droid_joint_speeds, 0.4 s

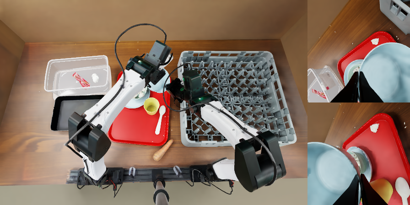R joints 19 89 51 -3 -15 63, 381 -63 151, 58 51 -64, -33 -57 -75, 5. L joints -34 113 106 -53 -18 17, 431 8 222, 57 -3 -82, -60 -70 -38, 4. Camera 34 8 862, 35 -1 -94, -3 -100 0

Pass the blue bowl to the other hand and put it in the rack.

[-0.01, 0.00, 0.01, -0.01, -0.02, -0.01, 1.00, 0.00, 0.00, 0.00, 0.00, 0.00, 0.01, 1.00]
